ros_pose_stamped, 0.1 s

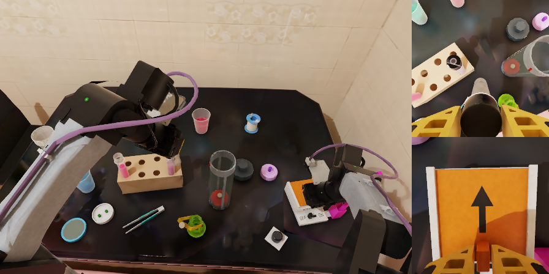R 324 -326 66, 32 8 -94, 23 -97 -1, 10. L 310 81 317, 47 -21 -86, -37 -93 2, 29. Camera -61 -31 788, 64 4 -77, 7 -100 0
right_pose: {position: {x: 0.3245, y: -0.3263, z: 0.0661}, orientation: {x: -0.979, y: -0.114, z: -0.167, w: 0.022}}
right_gripper: {position: 0.0099}
left_pose: {position: {x: 0.3101, y: 0.0810, z: 0.3175}, orientation: {x: 0.948, y: -0.178, z: 0.258, w: 0.060}}
left_gripper: {position: 0.0287}

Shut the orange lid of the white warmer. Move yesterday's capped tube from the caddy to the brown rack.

right_pose: {position: {x: 0.3083, y: -0.3289, z: 0.0604}, orientation: {x: -0.985, y: -0.116, z: -0.131, w: 0.015}}
right_gripper: {position: 0.0000}
left_pose: {position: {x: 0.3328, y: 0.1087, z: 0.3410}, orientation: {x: 0.935, y: -0.149, z: 0.313, w: 0.070}}
left_gripper: {position: 0.0000}
